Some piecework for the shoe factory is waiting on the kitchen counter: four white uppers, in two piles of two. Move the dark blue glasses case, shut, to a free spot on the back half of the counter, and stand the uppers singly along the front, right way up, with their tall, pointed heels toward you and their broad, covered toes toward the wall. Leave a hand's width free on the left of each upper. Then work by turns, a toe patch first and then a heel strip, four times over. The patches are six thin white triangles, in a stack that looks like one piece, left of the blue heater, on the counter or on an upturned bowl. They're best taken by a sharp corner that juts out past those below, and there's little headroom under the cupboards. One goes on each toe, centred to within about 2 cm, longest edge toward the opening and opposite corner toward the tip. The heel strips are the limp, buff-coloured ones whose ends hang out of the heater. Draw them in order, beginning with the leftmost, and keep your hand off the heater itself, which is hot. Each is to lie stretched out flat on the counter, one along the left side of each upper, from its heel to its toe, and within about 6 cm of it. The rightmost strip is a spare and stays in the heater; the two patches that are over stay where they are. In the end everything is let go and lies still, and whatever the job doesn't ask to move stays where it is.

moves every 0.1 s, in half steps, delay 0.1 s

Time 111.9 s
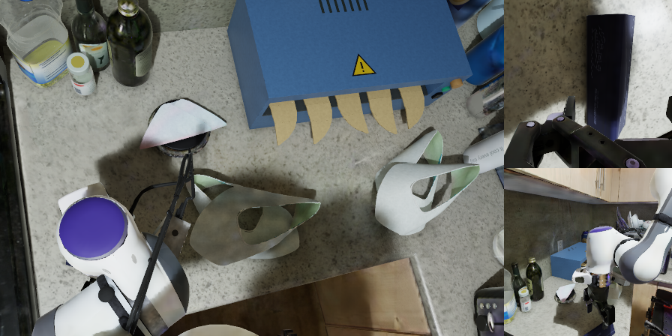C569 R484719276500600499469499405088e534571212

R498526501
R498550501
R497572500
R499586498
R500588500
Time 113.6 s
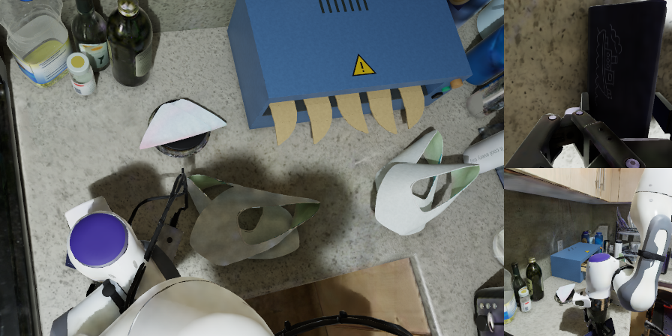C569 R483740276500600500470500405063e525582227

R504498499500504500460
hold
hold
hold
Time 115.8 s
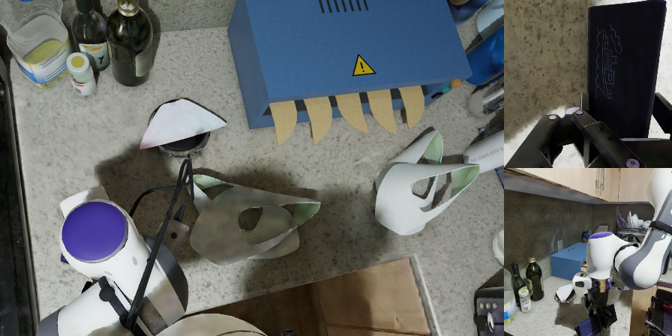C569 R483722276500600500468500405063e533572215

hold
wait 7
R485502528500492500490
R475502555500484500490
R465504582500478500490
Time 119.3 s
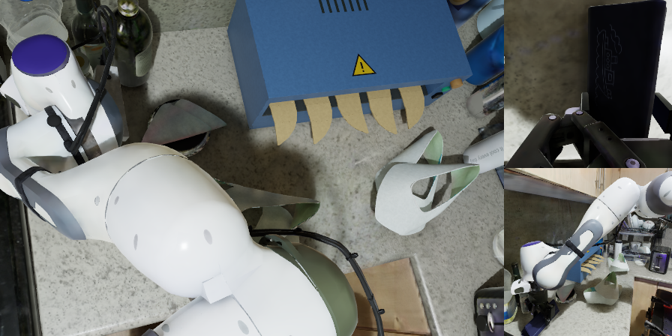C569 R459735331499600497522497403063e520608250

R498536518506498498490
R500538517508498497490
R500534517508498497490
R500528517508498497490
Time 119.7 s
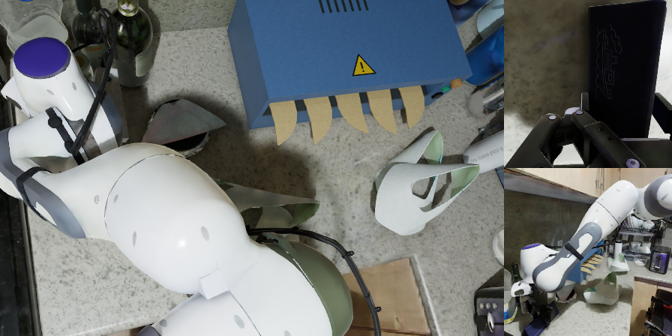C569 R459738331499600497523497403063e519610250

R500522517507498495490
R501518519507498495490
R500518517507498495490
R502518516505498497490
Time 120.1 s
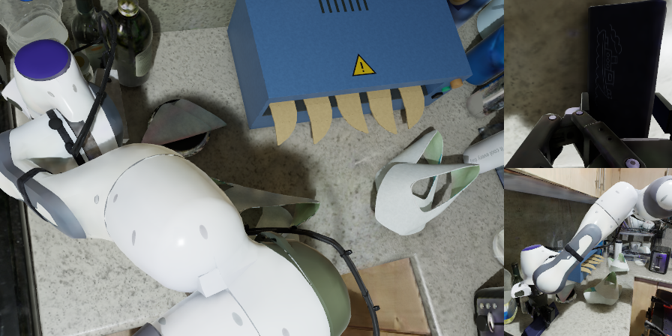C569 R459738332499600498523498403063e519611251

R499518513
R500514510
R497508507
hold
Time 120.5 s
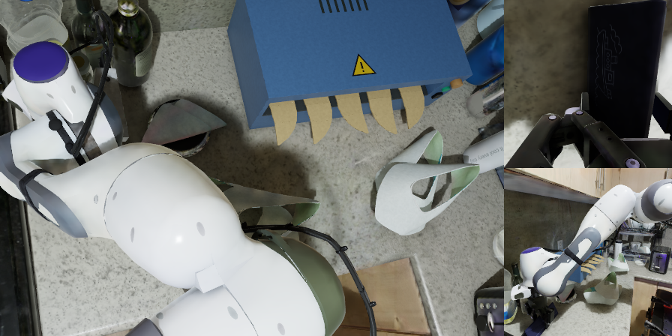C569 R459741333500600499524499403063e519612251

hold
hold
hold
hold
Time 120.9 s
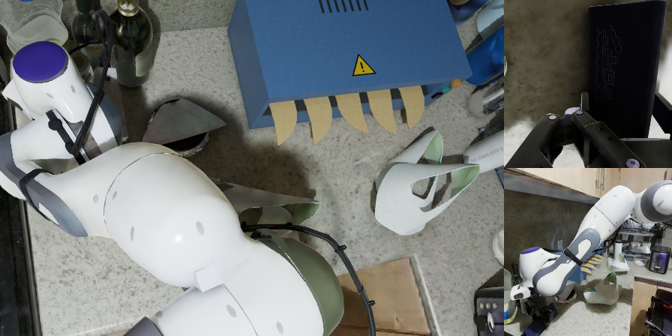C569 R459741334500600499523499403063e519613252

R500498497500500500514
R500498497500500500513
R502498499500500500513
R503500498500500500507
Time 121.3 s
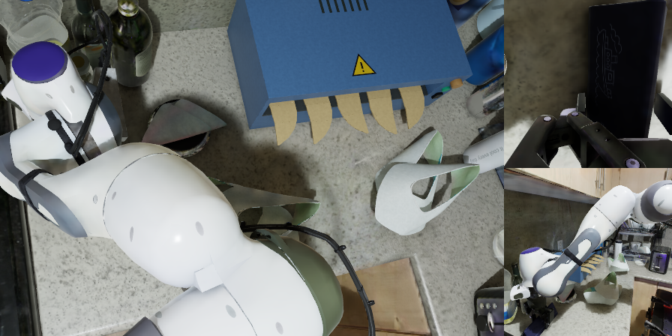C569 R459741334500600500523500403076e519613251

R503500498
R503500498
R503500498
R503500498
R503500498
R503500498
R503500498
R503456498
R503412498
R521376495
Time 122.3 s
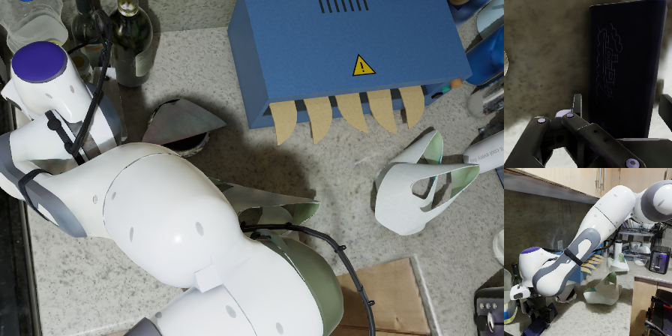C569 R458738335499600501523501403076e519610250

R541356485498498497500
R570380474494496495460
R590410468491492494460
R600442465489490495460
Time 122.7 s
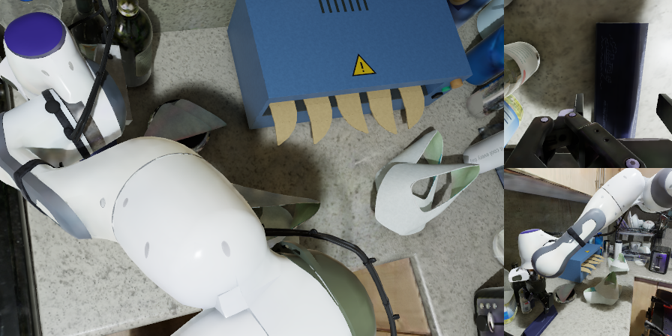C569 R465720336501600502523502403062e523601246

R603458465490488497470
R600462465489488498479
R593460465489488498489
R592454466490488500500
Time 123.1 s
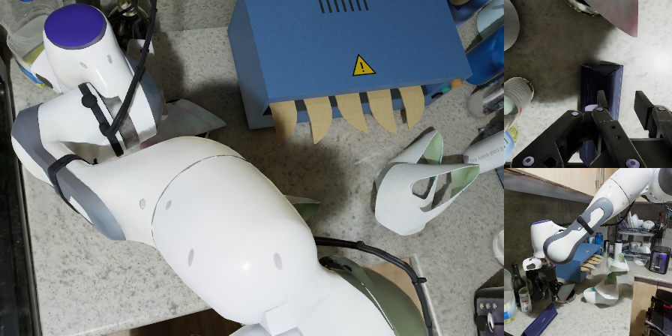C569 R480716335504600500526499404032e530594243

R589452466492488499500
R589452466492488499500
R589452466490488500500
R590452468490488500500
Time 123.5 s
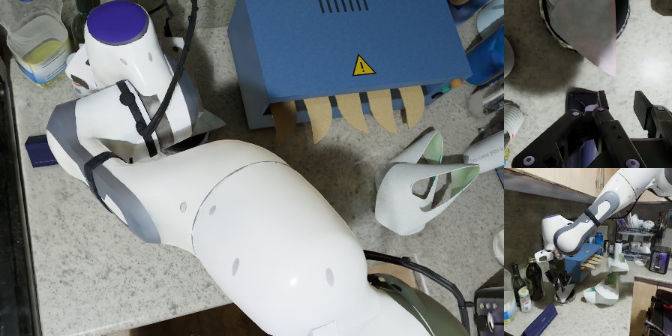C569 R493710333506600499530497405032e535588240

R588452469490488500500
R590454468490488500500
R590458468490488500500
R588460469490488500500
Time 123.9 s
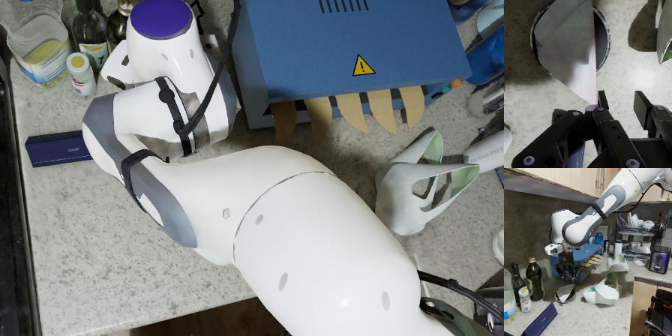C569 R507705332508600497533494406032e540583236

R589464470490488500500
R591468472490488500500
R589470473493488500500
R592476474493488500500
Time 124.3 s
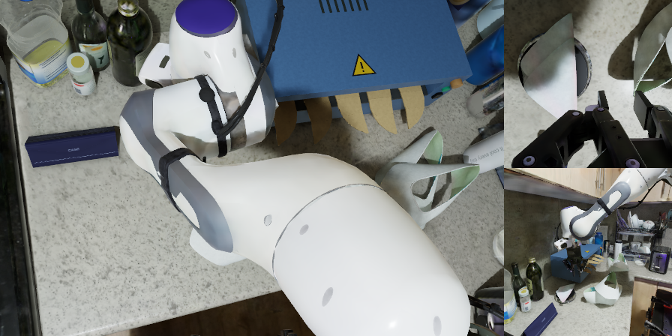C569 R522702330510599495536491407032e544580232

R592480474493488500500
R592482474492488499500
R593484475492488499500
R593486475492488499500
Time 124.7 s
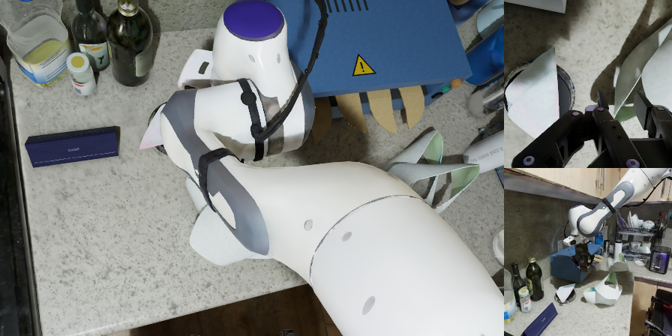C569 R536701328511599493539489408032e548578230

R592486478492486499500
R595486478492486499500
R595486478490486497500
R594488480490486497500
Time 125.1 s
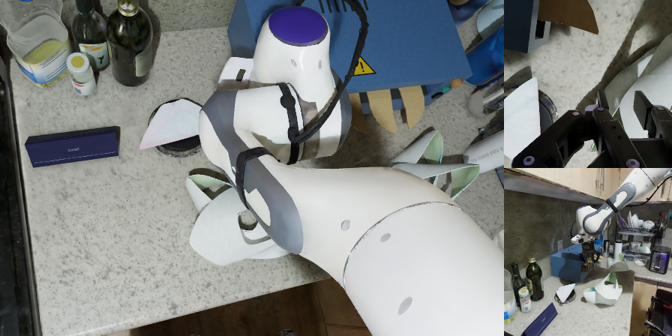C569 R551701327513599491542486410032e551577228

R594488480493486497500
R594488480493486497500
R594488480492486499500
R593488482492486499500
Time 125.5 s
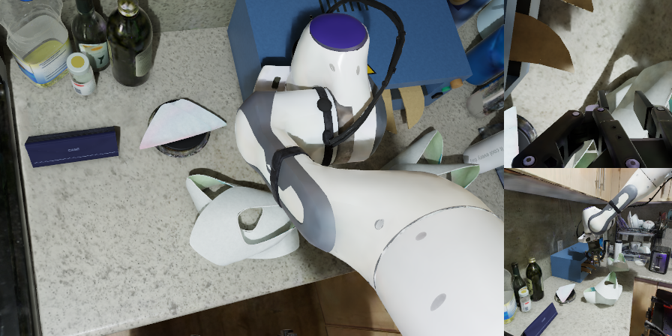C569 R565701325515598489545483412032e555577228

R594488484492486499500
R592488484492486499500
R593490485492486499500
R593490485492488499500
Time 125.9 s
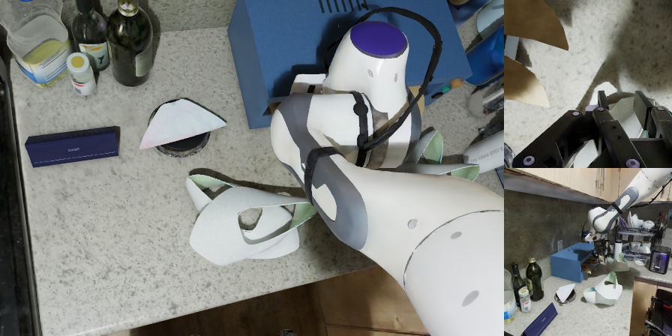C569 R580700323517598488548481414032e558577228

R592492488492488499500
R595494491492488499500
R594496494492486499500
R595500498492486499500
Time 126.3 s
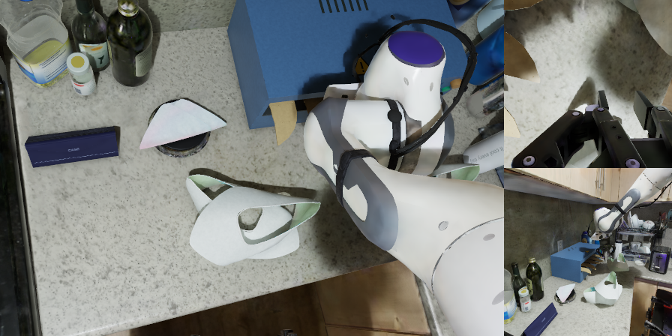C569 R594700320519597486550478416032e561577227

R594506501492486499500
R597510504492486499500
R596512507492488499500
R599514508492488499500
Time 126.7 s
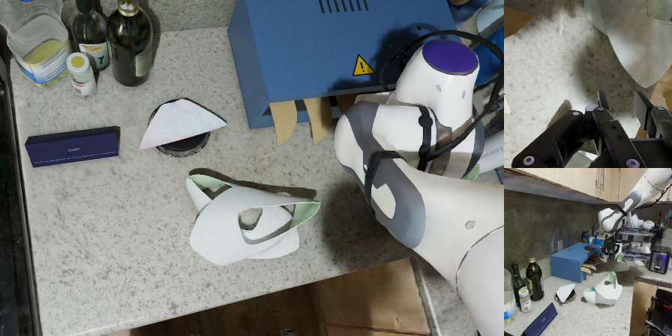C569 R608701318521596484553475419032e564578229

R599516508492486499500
R599516508492486499500
R600518509492486499500
R601518511494486499500
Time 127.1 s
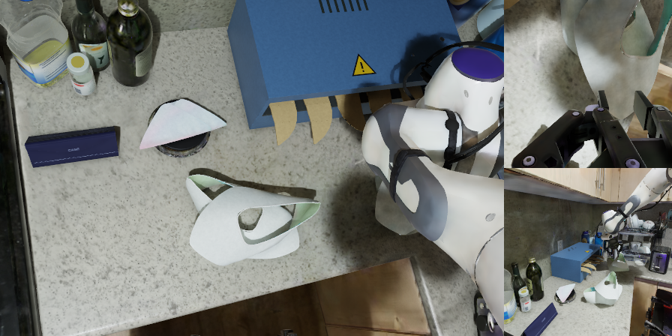C569 R622703316523596482556472422032e568581231

R600518512494488499500
R601518511494488499500
R601518511494486499500
R597518512494486499500
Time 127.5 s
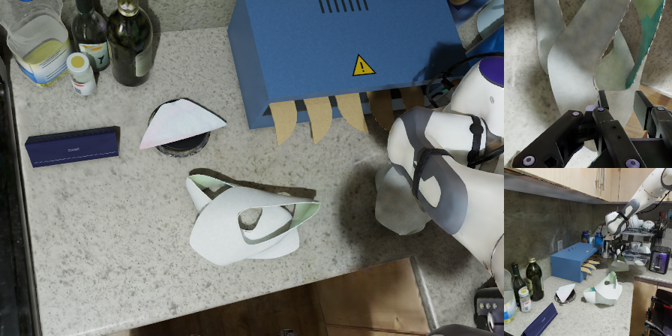C569 R636705315525595480558469424032e573584234

R574514514494488499500
R562512515494490499500
R553512516496490501500
R549510514496490501500
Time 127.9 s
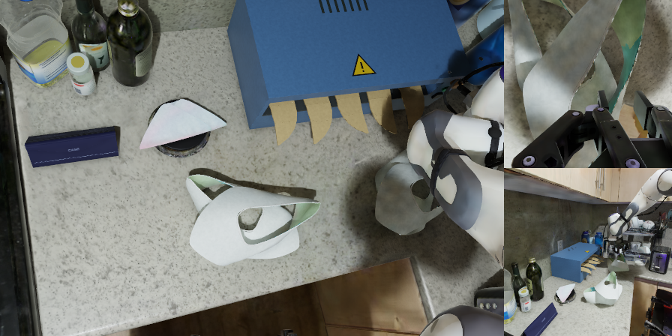C569 R646706314527594480559467426032e576587236

R545508512496492501500
R543508511496492501500e536524509
R535506512496492501500e533522506
R530506511497492502500
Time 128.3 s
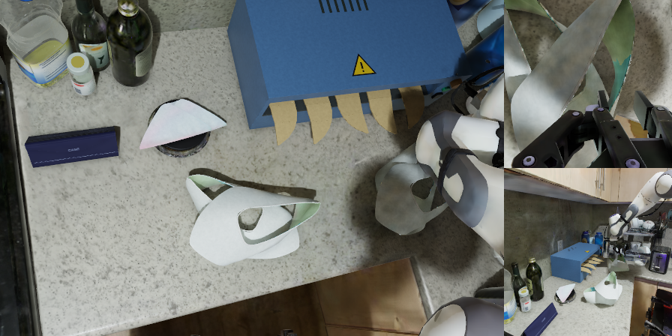C569 R652707314528594479561466428032e579589237

R526506509495494503500
R524506510495494503500
R521506509495494503500
R514504510495494503500
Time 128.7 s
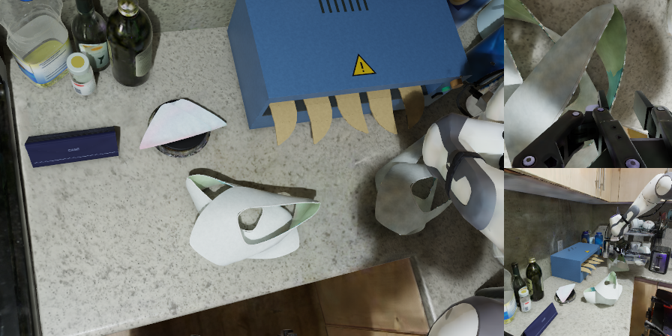C569 R655708314529594479561466428032e581591237

R509504509495496503500
R506502508495496503500
R503502508495496503500e518512502
R503500508495496503500e517510500
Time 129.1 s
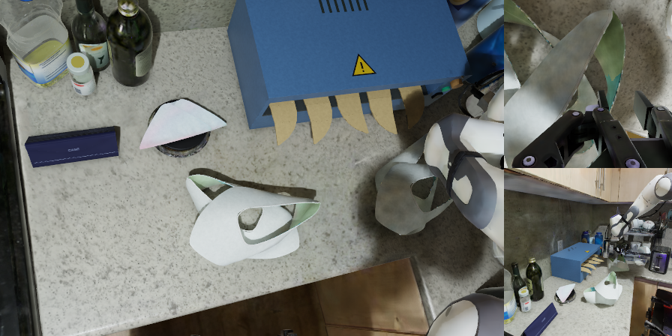C569 R656708315529593479561465429032e582591238

R503500505496496505500
R505500504
R505502504
hold
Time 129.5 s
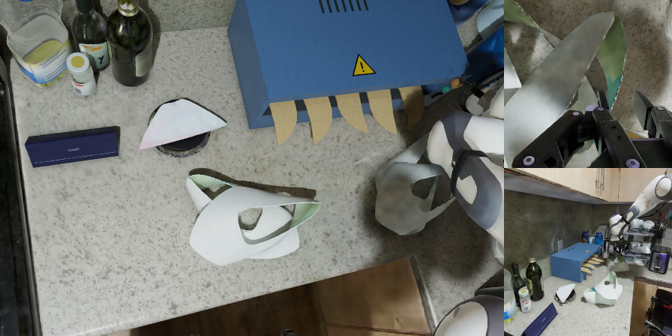C569 R657708315528594479562466430032e584592238

hold
hold
hold
hold
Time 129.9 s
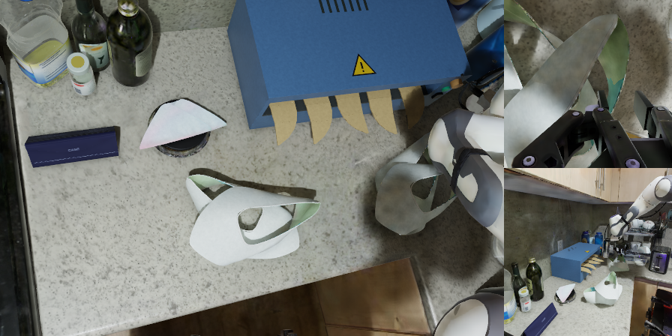C569 R657708316527594478563466431032e584593238

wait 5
R506520491504502499500
R516542484508504497500
R519558482508504497500
R520568483508504497500
R515552490508504497500
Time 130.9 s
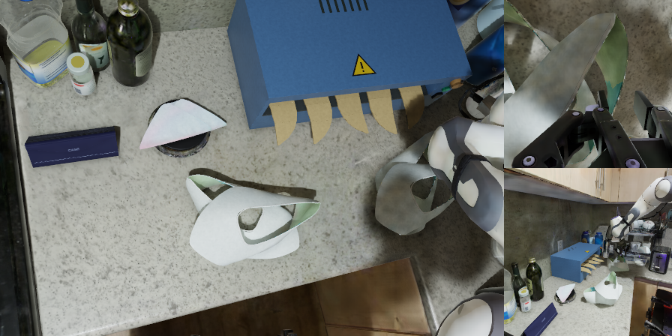C569 R659714313527594479563467430032e586594238

R508532497505504497500
R501514502505504497468
R500508503505504497468
R500508503505504497472
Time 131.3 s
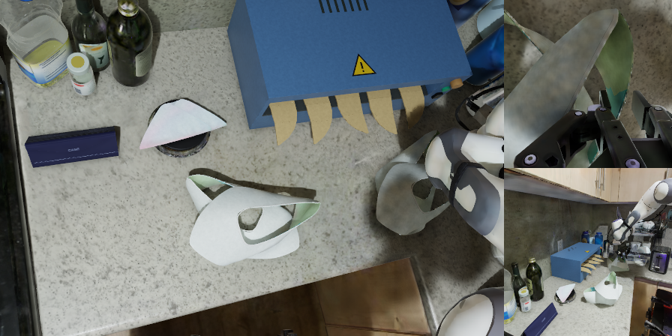C569 R660717312527594480563467430018e587595239

R500508503505504497482
R498506501505502497492
R498506501503502498494
R498506501502500496494
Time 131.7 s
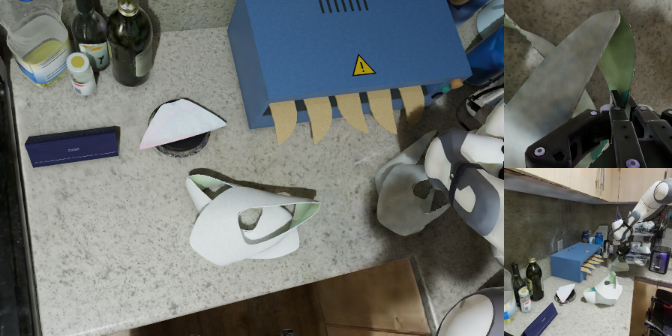C569 R660717313527594481562468428006e587595239

R498506501500500497494
R497506500
R497506500
R497506500
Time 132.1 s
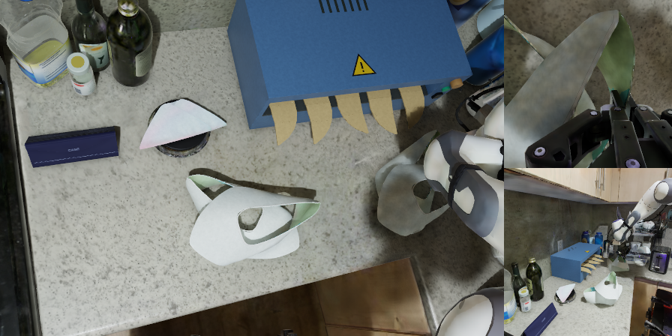C569 R660717313528594481561467428006e587595238

R497506500
R497484500
R497464500
R497444500e499474474
R496426498e497468468
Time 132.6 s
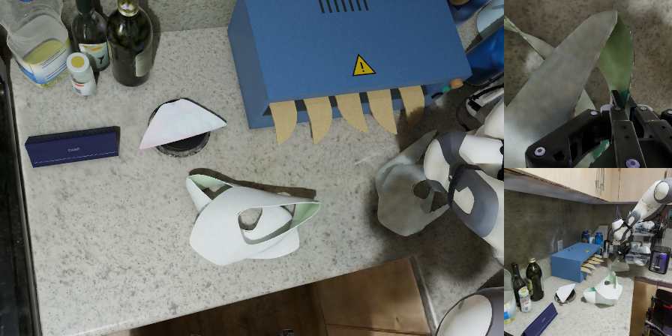C569 R660715314529594482561468428006e586594238

R495416493
R496410488
R495428486
R495450486
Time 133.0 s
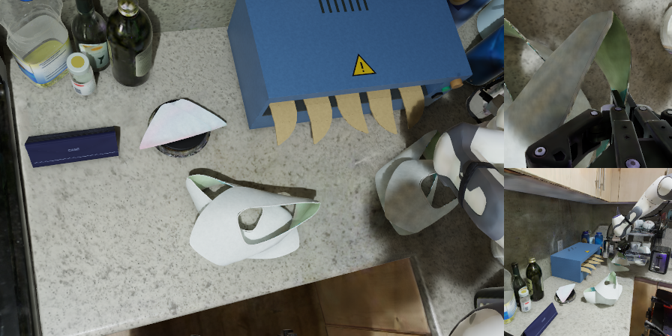C569 R661706314530594483561468427005e586591235

R492470486496500505495
R492482486495498506495
R492486486495498506495
R492484486495498506495
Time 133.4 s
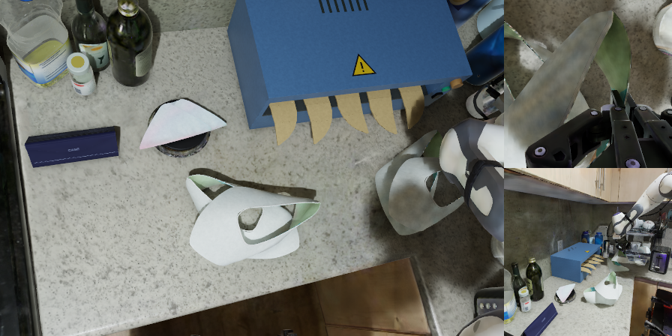C569 R660704314530594483560467427005e585589234

R496484491
R497484495
R497490500
R498496501
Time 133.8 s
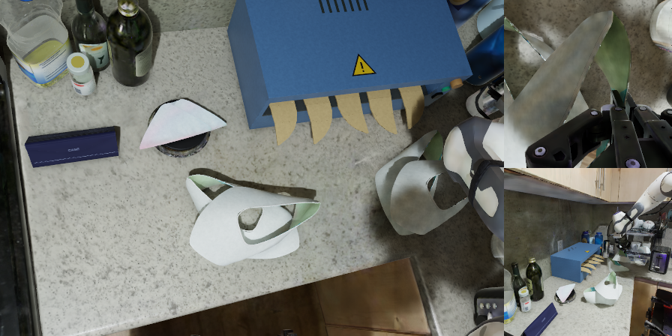C569 R660702312528594481562467428005e585589233

R498502504
R498506504
R500506503
R500506503
R500506503
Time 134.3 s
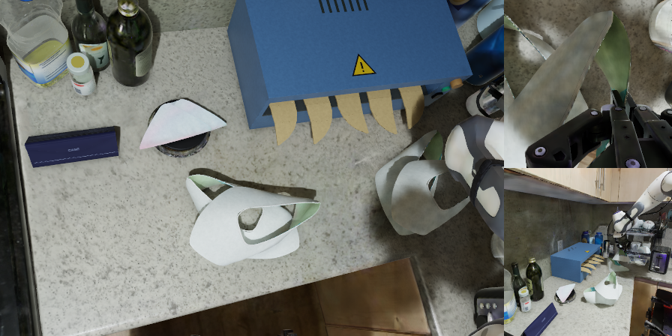C569 R660702312528594481562467429005e585588233

R500504503
R501504502
R501504502
R502504503
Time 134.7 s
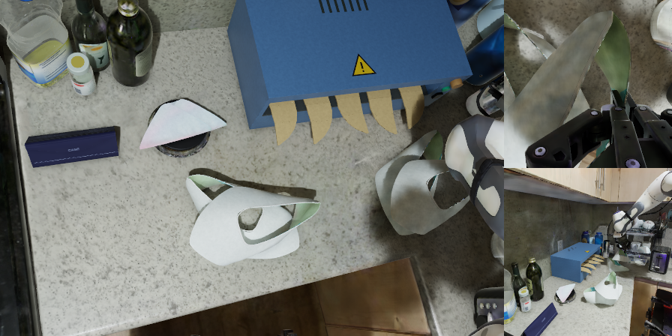C569 R659702312528594481562468428005e585588233

R502502503
R502502503
R504500502
R502498503
